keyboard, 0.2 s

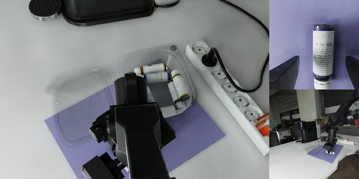R -14 716 262, -10 99 13, 79 0 62, 51. Camera 749, 0 85 52, 100 0 0

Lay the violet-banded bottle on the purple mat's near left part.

> a1 r10 i1 x1
